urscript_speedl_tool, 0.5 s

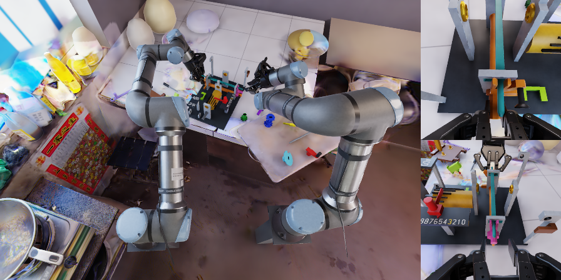R 182 938 811, -59 73 34, 43 -7 90, 39. L -64 1021 928, 44 88 -19, -42 1 -91, 18. Camera 1068, -2 89 47, 100 2 0

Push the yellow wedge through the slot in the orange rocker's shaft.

speedl(in_tool([-0.303, -0.059, -0.114, 0.10, -0.85, -0.13]), a=5) # right
rq_move(141) # right
speedl(in_tool([0.000, 0.000, 0.000, 0.00, 0.00, 0.00]), a=5) # left
rq_move(255) # left
